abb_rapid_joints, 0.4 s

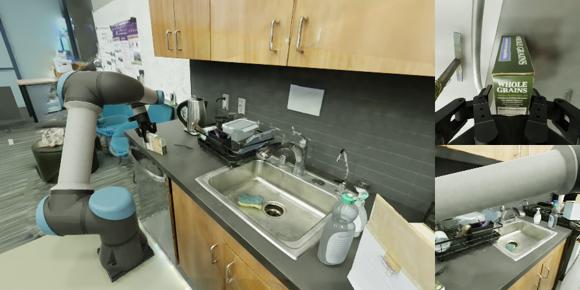R joints -131 -52 69 -92 -107 -49, 395 552 199, 7 -37 -93, 98 18 0, 45. Camera -130 -598 695, 62 67 -41, 73 -68 0
MoveAbsJ [-130.9,-52.1,68.5,-92.2,-106.8,-49.2], vmax, fine, tool0;
g_MoveTo 44.7;

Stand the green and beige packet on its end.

MoveAbsJ [-131.2,-52.3,68.6,-92.3,-106.7,-49.6], vmax, fine, tool0;
g_MoveTo 0.1;
